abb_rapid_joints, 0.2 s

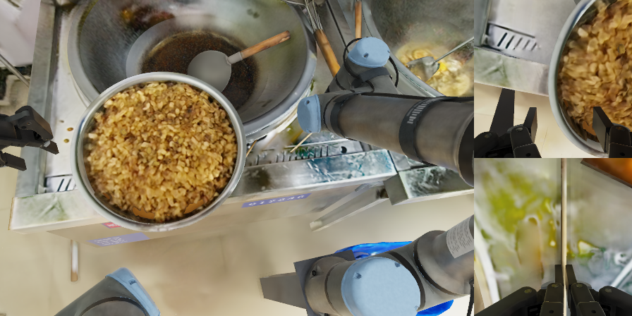R joints -87 -103 -128 -39 90 59, 450 -406 16, 0 1 -100, -84 -54 0, 5. L joints -63 -61 -117 -94 77 12, 331 252 289, 6 -23 -97, 25 -94 24, 54. Camera 79 5 755, 38 -17 -91, -20 -97 10
T_ROB_R: MoveAbsJ [-86.9,-103.1,-127.6,-39.2,90.1,59.4], vmax, fine, tool0;
T_ROB_R: g_MoveTo 4.6;
T_ROB_L: MoveAbsJ [-62.8,-61.5,-117.5,-94.1,77.0,11.7], vmax, fine, tool0;
T_ROB_L: g_MoveTo 54.5;

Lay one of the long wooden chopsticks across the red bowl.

T_ROB_R: MoveAbsJ [-86.4,-101.3,-127.6,-40.8,90.1,59.9], vmax, fine, tool0;
T_ROB_R: g_MoveTo 0.1;
T_ROB_L: g_MoveTo 54.8;
